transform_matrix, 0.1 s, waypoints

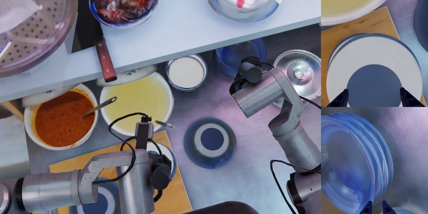R 527 -330 134, 52 -25 -82, -68 45 -57, 13. L 337 2 146, 36 -19 -92, -32 -94 7, 56. Camera 124 31 1084, 36 -10 -93, -26 -96 0
right matrix: -0.513 -0.682 0.521 0.527 -0.856 0.454 -0.248 -0.330 -0.068 -0.573 -0.816 0.134; gripper: 0.013
left matrix: 0.877 -0.322 0.356 0.337 -0.271 -0.944 -0.188 0.002 0.397 0.069 -0.915 0.146; gripper: 0.056

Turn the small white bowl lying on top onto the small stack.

right matrix: -0.453 -0.707 0.544 0.485 -0.866 0.494 -0.079 -0.328 -0.213 -0.507 -0.836 0.166; gripper: 0.036
left matrix: 0.921 -0.239 0.309 0.318 -0.130 -0.933 -0.334 -0.008 0.368 0.268 -0.890 0.175; gripper: 0.032
